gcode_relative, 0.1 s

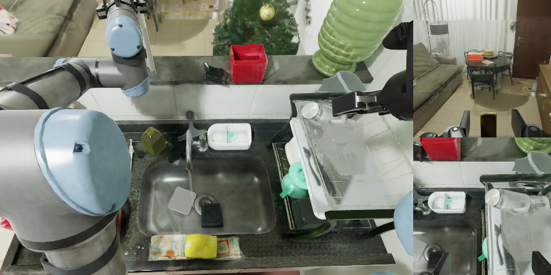R 373 -339 547, 49 -2 -87, -1 -100 2, 88. L 834 207 523, 94 24 -23, 25 -97 0, 50. Camera 83 -30 901, 55 -2 -84, -3 -100 1

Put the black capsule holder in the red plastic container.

T2 G91 G1 X-2.4 Y0.0 Z6.2 A0.0 B0.0 C0.0 S50.1
